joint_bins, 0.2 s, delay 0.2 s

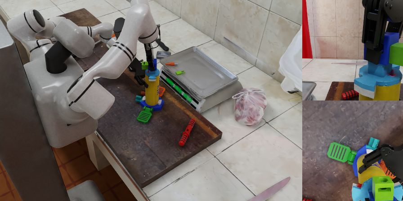R joints 115 85 -140 -47 -79 -100 98, 368 -5 256, 14 -10 -98, 58 81 0, 34. L joints -34 -92 113 60 47 66 -83, 367 0 168, 10 -96 -26, -99 -10 0, 58. Camera -221 -833 1010, 42 60 -68, 82 -58 0

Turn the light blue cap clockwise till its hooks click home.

133 135 126 144 129 124 144 83 128 128 128 128 128 128 128 182
